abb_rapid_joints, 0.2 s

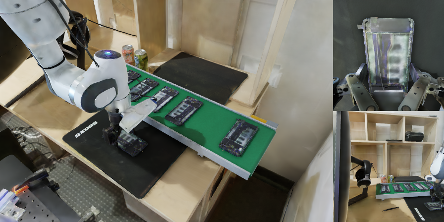R joints -5 22 3 -144 -2 166 -90, 455 -11 9, 0 0 -100, 100 -2 0, 81. Camera 102 -468 646, 60 44 -67, 59 -81 -1
MoveAbsJ [-4.7,22.2,2.7,-143.8,-2.3,165.9,-90.4], vmax, fine, tool0;
g_MoveTo 80.9;

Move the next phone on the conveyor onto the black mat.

MoveAbsJ [-4.7,19.5,2.9,-144.6,-1.9,164.0,-89.9], vmax, fine, tool0;
g_MoveTo 88.4;
